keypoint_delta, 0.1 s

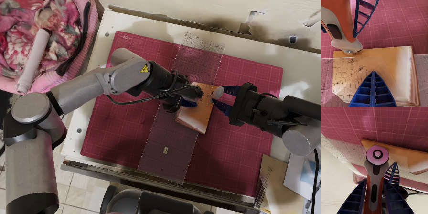R 177 797 205, -56 69 45, -35 30 -89, 29. L 112 868 193, 68 69 -23, -33 1 -94, 0. Camera 891, 1 98 21, 100 -1 0

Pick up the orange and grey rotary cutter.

R506500506493511476513494527 L500500500
